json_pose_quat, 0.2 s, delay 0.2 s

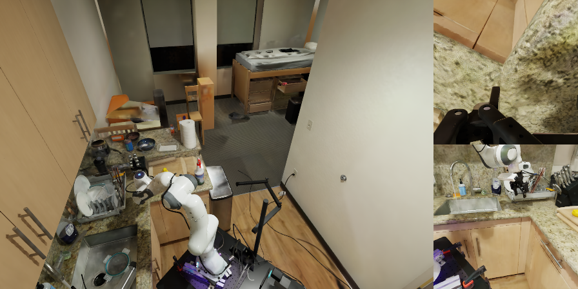R 630 -6 294, 26 -8 -96, 13 99 -5, 77. Camera -483 492 1614, 50 -63 -59, -79 -62 0
{"arm": {"position": [0.630, -0.006, 0.294], "rotation": [0.133, 0.063, 0.989, -0.031], "gripper": 0.077}}

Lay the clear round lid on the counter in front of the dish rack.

{"arm": {"position": [0.596, 0.128, 0.282], "rotation": [0.091, -0.010, 0.995, -0.025], "gripper": 0.076}}
